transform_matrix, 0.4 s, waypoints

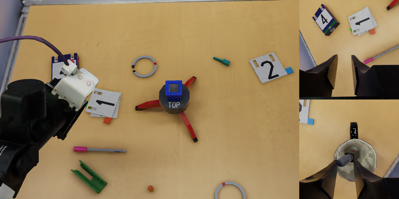R 469 -423 137, 60 37 -71, 53 -85 0, 32. L 297 268 191, 76 -12 -64, -46 -80 -39, 28. Camera 2 -2 854, 43 12 -90, 6 -99 -10
right matrix: 0.596 0.531 0.602 0.469 0.376 -0.847 0.374 -0.423 0.709 0.003 -0.705 0.137; gripper: 0.032
left matrix: 0.468 -0.459 0.755 0.297 -0.588 -0.800 -0.121 0.268 0.660 -0.387 -0.644 0.191; gripper: 0.028

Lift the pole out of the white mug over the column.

right matrix: 0.576 0.530 0.623 0.476 0.360 -0.848 0.388 -0.432 0.734 0.001 -0.679 0.131; gripper: 0.031
left matrix: 0.467 -0.460 0.755 0.297 -0.589 -0.799 -0.123 0.268 0.660 -0.387 -0.644 0.191; gripper: 0.029
